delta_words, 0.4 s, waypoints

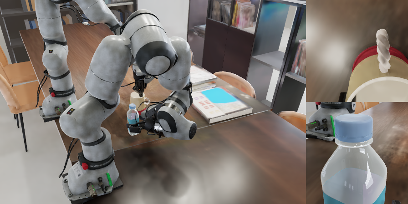R -98 757 1049, -75 29 60, 63 2 77, 89. L -66 752 1303, 3 100 7, -52 8 -85, 6. Camera 838, 0 52 85, 100 0 0

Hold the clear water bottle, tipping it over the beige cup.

R left 7 down 3 away 16 tipaway 2 cw 2 tipleft 1 L right 9 down 16 near 3 tipaway 0 close 6
